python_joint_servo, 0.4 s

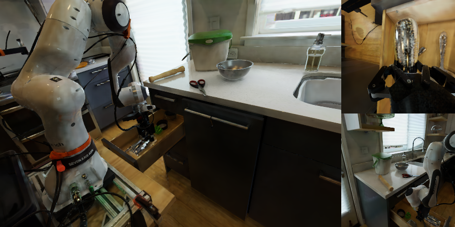R joints 12 42 8 -130 -39 142 54, 355 96 -248, -26 -41 -88, -8 91 -40, 70. Camera -81 -571 368, 60 62 -50, 66 -74 -13
arm.servo_j([0.203, 0.726, 0.144, -2.269, -0.683, 2.477, 0.944])
arm.gripper.move(0.070)

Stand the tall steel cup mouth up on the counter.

arm.servo_j([0.160, 0.399, 0.224, -2.404, -0.544, 2.309, 0.853])
arm.gripper.move(0.029)
